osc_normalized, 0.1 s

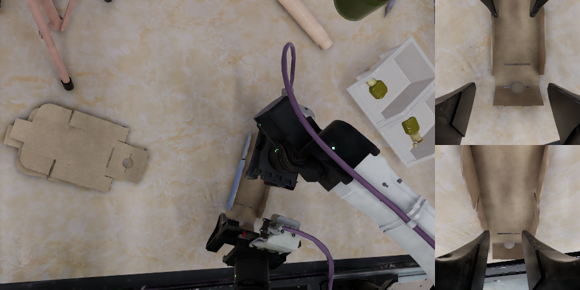R 277 -46 52, -2 0 -100, -32 -95 1, 41. L 181 -9 59, 74 -23 -63, -30 -95 -2, 90. Camera 302 199 703, 5 -24 -97, -1 -97 24

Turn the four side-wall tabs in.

[-0.001, 0.003, 0.008, 0.005, 0.001, -0.004, 0.13, 0.000, 0.000, 0.000, 0.000, 0.000, 0.000, -0.97]
